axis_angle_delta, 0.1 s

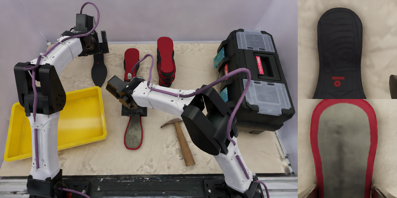R 303 48 17, 35 -3 -94, -4 -100 1, 51. L 617 255 78, 68 12 -72, 17 -99 0, 89. Camera 0 -7 694, 49 -1 -87, -1 -100 0

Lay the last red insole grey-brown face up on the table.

right position: 0.1 0.1 0.3; rotation: 0.91 -0.32 -0.26 0.5; gripper: 1.1
left gripper: 9.0
